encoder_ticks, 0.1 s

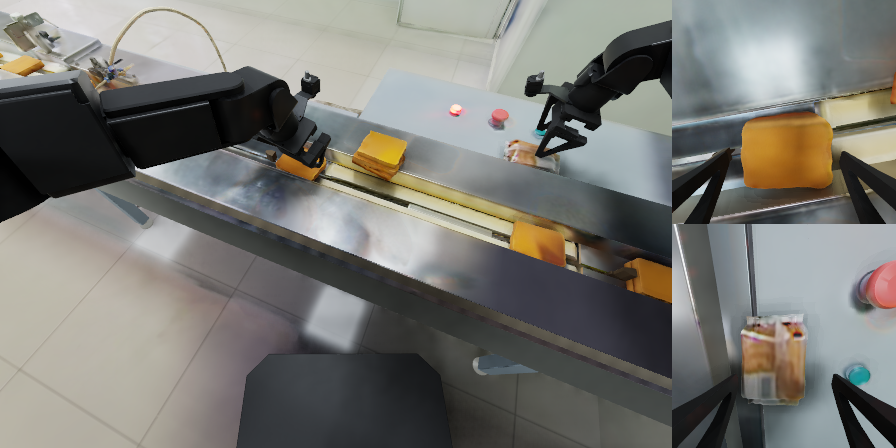R joints -68 34 42 -24 -22 83 53, 664 -413 56, 4 13 -99, 92 -39 -1, 85. L joints 67 -30 -86 89 74 25 -62, 626 99 56, 28 -19 -94, -56 -83 0, 99. Torso joints 100. Base. Camera 220 26 458, 51 0 -86, 0 -100 0
1277,2439,2530,1777,1793,2995,2650,85,2807,1702,1073,3061,2886,2335,1348,99,100,0,0,2048

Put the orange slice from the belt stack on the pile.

1277,2439,2530,1777,1793,2995,2650,87,2804,1705,1073,3055,2884,2334,1353,100,100,0,0,2048
